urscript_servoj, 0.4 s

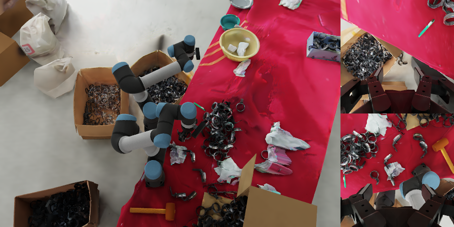R joints -194 -115 68 -45 -90 28, 226 -149 1321, 4 -2 -100, -66 -75 -1, 85. L joints -156 -104 101 -87 -90 24, 299 508 1075, 0 0 -100, -1 -100 0, 55. Camera 98 -733 2726, 2 46 -89, 100 -7 -1
servoj([-3.3821, -2.0044, 1.1858, -0.7920, -1.5785, 0.4805]) # right
rq_move(0) # right
servoj([-2.7263, -1.8183, 1.7613, -1.5105, -1.5699, 0.4245]) # left
rq_move(90) # left

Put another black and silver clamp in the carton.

servoj([-2.9501, -1.7217, 1.7466, -1.5805, -1.5626, 0.4243]) # left
rq_move(91) # left
